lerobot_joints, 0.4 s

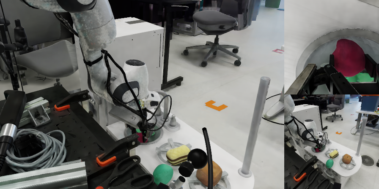R joints 23 85 -3 -78 12 168 -8, 578 205 -13, 6 3 -100, -33 94 1, 53. Camera 125 -512 663, 48 73 -49, 84 -54 0
{"j1.pos": 22.9, "j2.pos": 85.5, "j3.pos": -2.8, "j4.pos": -78.3, "j5.pos": 11.8, "j6.pos": 167.8, "j7.pos": -8.2, "grip.pos": 61}

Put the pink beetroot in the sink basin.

{"j1.pos": 24.2, "j2.pos": 86.7, "j3.pos": -4.1, "j4.pos": -76.7, "j5.pos": 13.6, "j6.pos": 167.3, "j7.pos": -7.7, "grip.pos": 16}
